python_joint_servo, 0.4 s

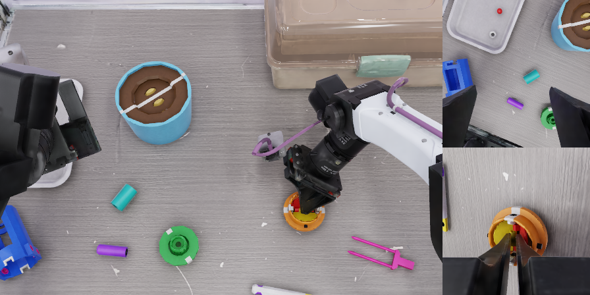R joints 23 118 82 -63 -39 -63, 270 -104 35, -35 54 -77, 91 -1 -42, 8. L joints -17 70 79 -64 -27 -32, 281 284 257, 63 28 -73, 40 -92 -1, 90. Camera 0 8 856, 42 4 -90, 2 -100 -4
right.servo_j([0.394, 2.060, 1.428, -1.093, -0.676, -1.093])
right.gripper.move(0.008)
left.servo_j([-0.298, 1.228, 1.382, -1.110, -0.476, -0.552])
left.gripper.move(0.090)

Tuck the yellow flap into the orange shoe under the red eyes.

right.servo_j([0.442, 1.897, 1.265, -0.871, -0.569, -1.046])
right.gripper.move(0.001)
